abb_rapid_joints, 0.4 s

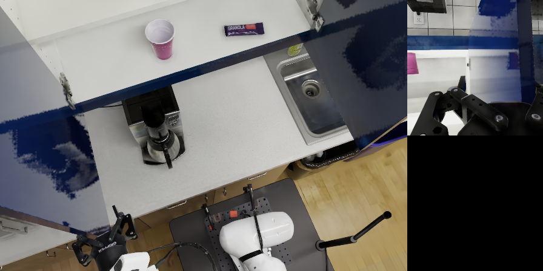R joints -6 -78 43 -116 19 118 28, 161 416 769, 92 15 -36, -16 99 2, 88. Camera -46 209 1693, 32 -12 -94, -34 -94 0
MoveAbsJ [-6.5,-77.8,42.8,-116.2,19.2,118.3,28.1], vmax, fine, tool0;
g_MoveTo 88.0;

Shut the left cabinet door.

MoveAbsJ [-0.4,-80.7,36.3,-124.3,17.1,117.4,22.0], vmax, fine, tool0;
